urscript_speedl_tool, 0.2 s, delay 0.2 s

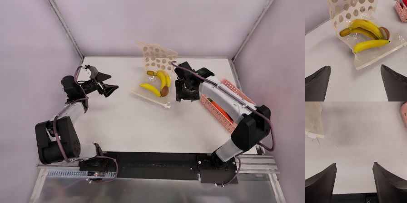R 171 688 411, 6 92 38, 100 -7 2, 57. L -215 622 487, 81 1 58, 58 -1 -81, 80. Camera 838, 0 87 50, 100 1 0

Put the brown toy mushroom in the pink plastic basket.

speedl(in_tool([0.030, -0.140, 0.014, -0.11, 0.11, 0.41]), a=5) # right
rq_move(89) # right
speedl(in_tool([0.000, 0.000, 0.000, 0.00, 0.00, 0.00]), a=5) # left
rq_move(19) # left
